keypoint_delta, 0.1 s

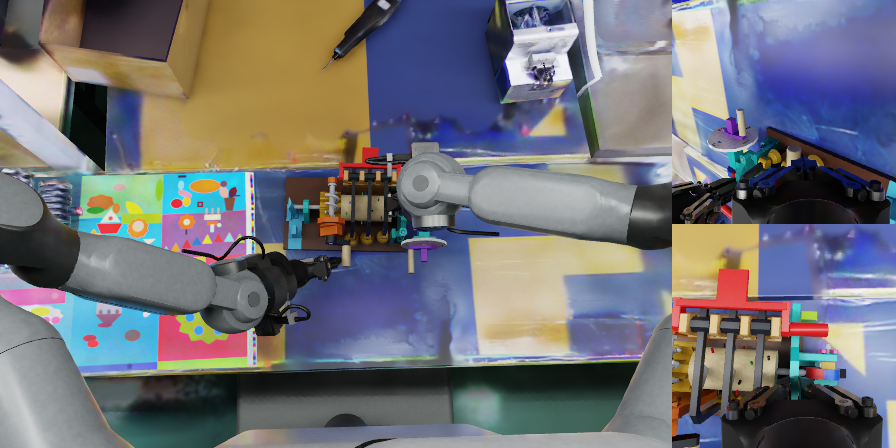R 127 1051 314, -3 98 19, 100 2 5, 11. L 7 1050 218, 57 75 33, -80 60 0, 0. Camera 1135, 0 96 26, 100 0 0

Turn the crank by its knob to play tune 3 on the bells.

R505501503514500501493499500 L497499499498501500498501501
